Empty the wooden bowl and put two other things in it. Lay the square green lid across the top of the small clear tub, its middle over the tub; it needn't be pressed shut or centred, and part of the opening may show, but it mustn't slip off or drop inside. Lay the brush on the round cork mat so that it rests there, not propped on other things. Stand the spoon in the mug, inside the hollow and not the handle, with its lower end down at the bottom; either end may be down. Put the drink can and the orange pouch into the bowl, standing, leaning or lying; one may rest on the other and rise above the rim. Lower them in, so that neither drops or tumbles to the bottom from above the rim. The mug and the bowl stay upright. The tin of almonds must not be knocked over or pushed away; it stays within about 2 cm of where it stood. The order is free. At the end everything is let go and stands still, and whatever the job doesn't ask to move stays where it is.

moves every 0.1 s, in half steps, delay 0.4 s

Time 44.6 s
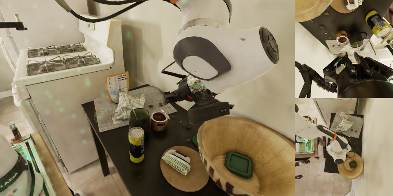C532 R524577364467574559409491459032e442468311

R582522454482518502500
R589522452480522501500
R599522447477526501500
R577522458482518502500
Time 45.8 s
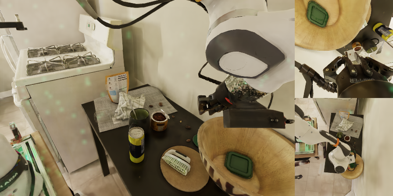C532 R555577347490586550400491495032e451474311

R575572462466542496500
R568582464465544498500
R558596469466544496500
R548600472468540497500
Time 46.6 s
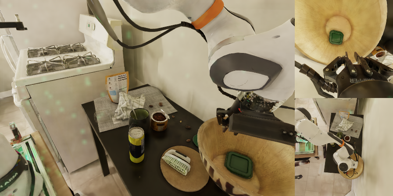C532 R574590337510595529406499535032e458481317

R520550482486512500500
R519544484486510500500
R519538486487508501500
R519536486487506501500
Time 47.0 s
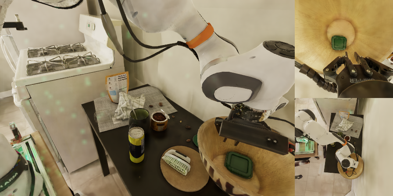C532 R578601336515597520412504547032e461485322

R521536488487506501500
R521536488488506499500
R520534489488506499500
R517530490488504499500
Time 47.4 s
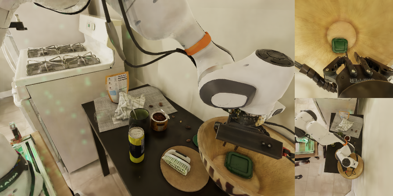C532 R578606335516597517414505551032e463488323

R517524490490502500500
R514518490490500500500
R514516490490500500500
R514516490492500502500
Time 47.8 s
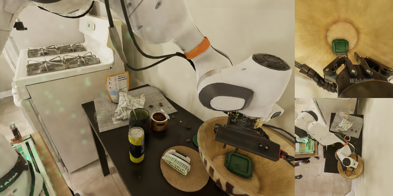C532 R579608335516597515415506553032e464489324

R514516490492500502500
R512516493492500502500
R508514496
R504508498
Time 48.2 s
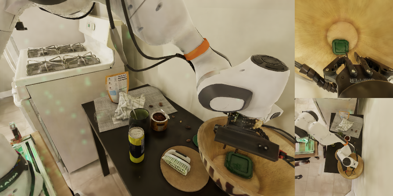C532 R579609334517597515415507553032e464490325

hold
R498496499
R496494499
R493496500
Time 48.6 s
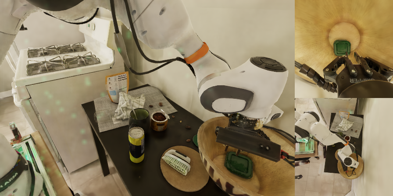C532 R581611334517598511415509553032e465492326

R493498500
R493498500
R494496501
R494496501
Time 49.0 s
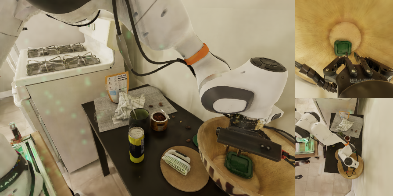C532 R582611333517598510416509553032e466493327

R496496499
R496496499
R496496499
R496496499
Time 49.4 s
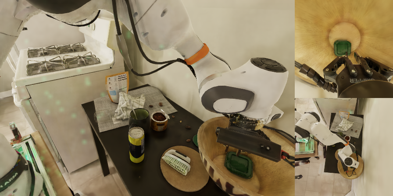C532 R582611333516598510415509553032e466493326

R496498499
R496498499
R496500499
R496502499
R496502499
R496502502
hold
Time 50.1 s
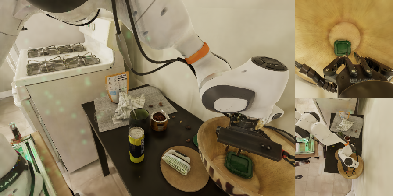C532 R582611333516598510415508553032e466492326

hold
hold
hold
hold
hold
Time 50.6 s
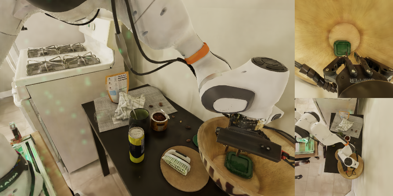C532 R581611333516598510416508553032e465492326

hold
hold
R502520497
R502536497
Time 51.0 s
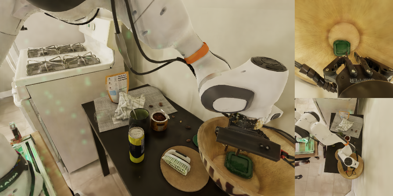C532 R581611334516598511415508553032e465492326

R503548495
R508544496
R514544497
R517540500
R519538501
R521536502
R523536501
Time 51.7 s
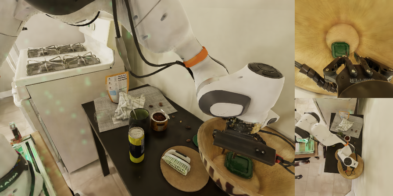C532 R579615333515598511416507553032e466493326

R525534503
R528534502
R528530502
R529524503
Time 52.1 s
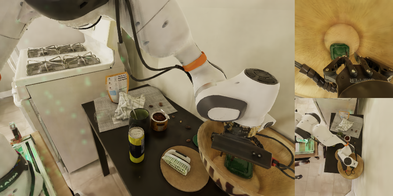C532 R579619333514598510416507553032e467495326

R529520503
R529516503
R529514503
R528514502
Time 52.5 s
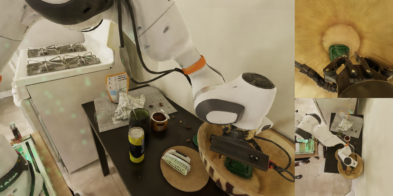C532 R578621333514598510416507553032e468496326

R525514503
R518512502
R511508502
R504502501
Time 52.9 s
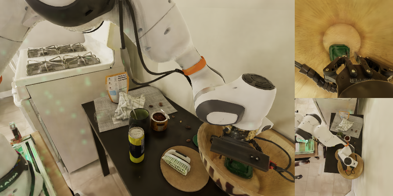C532 R579622333515598510415507553032e469497326

hold
hold
hold
hold
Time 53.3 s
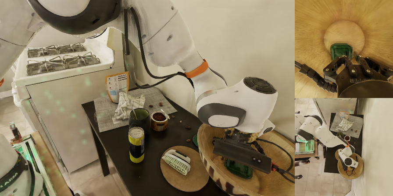C532 R582624334516598511415508553032e470499326

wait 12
R496500499500500500468
R496500499500500500468
R496500499500500500471
R495502504500500500481
R495500504500500500487
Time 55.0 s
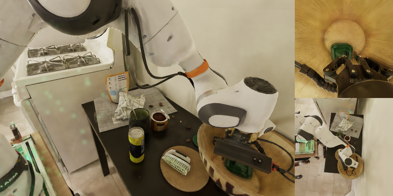C532 R582623334516598511415508553031e470499326

R495500504500500500487
R495500504500500500487
R495500504
R495500504
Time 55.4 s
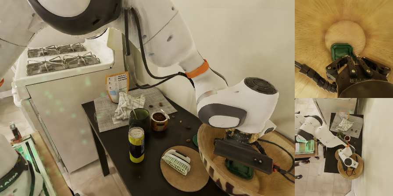C532 R583623333517598511416509553013e470499326

R495500504
R495500504
R495500504
R495500504
R495500504
R495500504
R495500504
R495500504
R495500504
R495500504
R492472502
R487442498
R487400498501498503490
R488362497
R485330497498498506490
R480316494497498508490
R451326508495500507490
R426342520494500508490
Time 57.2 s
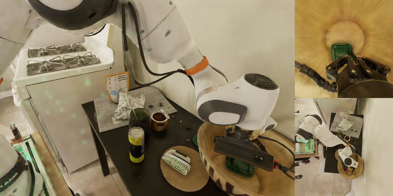C532 R582619333517598511415509552013e468496327

R405384529494502508490
R395416532495502507490
R393440529495502507490
R413458513495504504490
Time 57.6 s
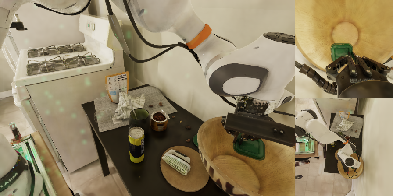C532 R581595335515598511414508550013e461486325

R416464513495504504490
R417468516496504502490
R410466521
R429468515
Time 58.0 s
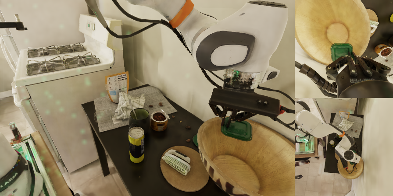C532 R569584342512599510413506548013e450476324

R427468518
R424470518495504497490
R416470523495502497490
R433472520
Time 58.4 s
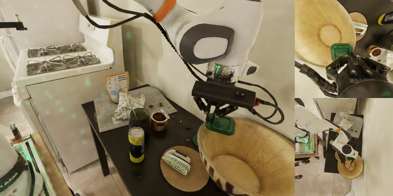C532 R557583346509599509412503548013e443471322

R432470521
R429470522498504496490
R421470526
R436470522
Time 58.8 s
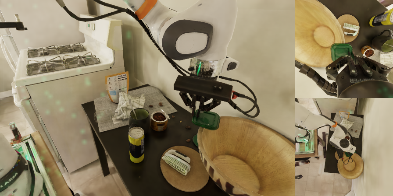C532 R545582351508599508412503548013e436467320

R434470525498502496490
R430470527
R425470531498502496490
R440470524499504494490
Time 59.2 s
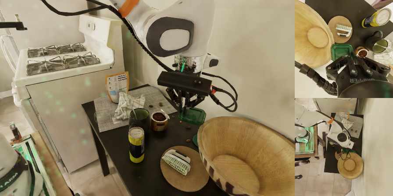C532 R534582356506600507412502547013e429463316

R439470526499504494490
R436470526497504493490
R426470530497502493490
R441470525497502493490
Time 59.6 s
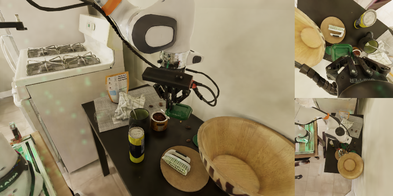C532 R523581361505600506411501546013e424461313

R439470526499502494490
R439470526499504494490
R429470529499504494490
R444472522497504493490
